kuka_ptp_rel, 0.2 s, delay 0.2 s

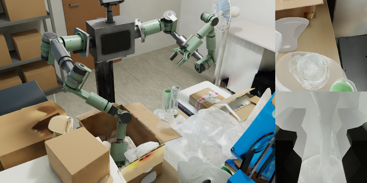R joints -10 81 -18 -51 61 67 -121, 676 -316 44, 46 -38 -80, -11 87 -48, 21. L joints 26 70 -94 -113 -98 115 3, 364 228 444, -5 -76 -65, -100 6 0, 73. Camera 1492 -620 1188, -73 39 -56, 47 88 0

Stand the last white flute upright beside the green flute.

R: PTP_REL {A1 -0.03, A2 0.06, A3 0.01, A4 0.05, A5 0.00, A6 0.05, A7 0.05}
R: GRIP(19.7)
L: GRIP(75.4)
